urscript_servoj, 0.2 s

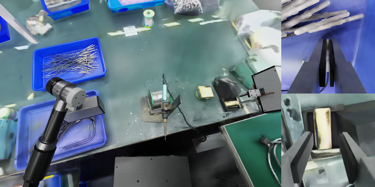R joints 127 -55 -110 -94 53 108 -69, 455 -376 92, 10 17 -98, 99 3 10, 25. L joints -95 -93 116 -110 -5 120 -44, 387 301 17, -11 -2 -99, 26 -96 0, 2. Camera 257 79 638, 39 -1 -92, -1 -100 0
servoj([2.2198, -0.9633, -1.9192, -1.6345, 0.9188, 1.8878, -1.1979]) # right
rq_move(179) # right
servoj([-1.6609, -1.6205, 2.0321, -1.9130, -0.0797, 2.0990, -0.7688]) # left
rq_move(247) # left

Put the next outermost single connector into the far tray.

servoj([2.2210, -0.9668, -1.9234, -1.6300, 0.9179, 1.8902, -1.1986]) # right
rq_move(180) # right
servoj([-1.6827, -1.6290, 2.0309, -1.9392, -0.0825, 2.1473, -0.7784]) # left
rq_move(255) # left
